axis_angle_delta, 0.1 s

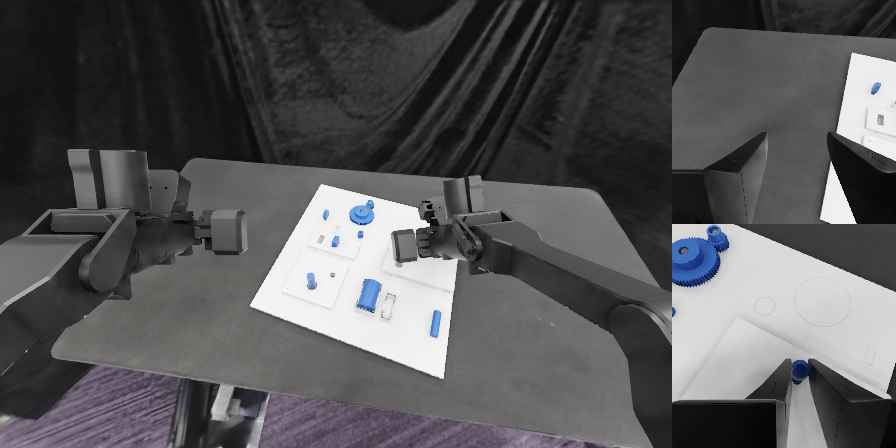R 516 -123 52, 60 14 -79, 24 -97 0, 9. L 408 283 194, 75 6 -66, 8 -100 0, 43. Camera 131 31 555, 63 7 -77, 10 -99 -1

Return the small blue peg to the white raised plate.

right position: 0.0 0.0 -0.3; rotation: -0.70 0.20 -0.68 0.2; gripper: 0.0
left position: 0.0 0.0 0.0; gripper: 4.3
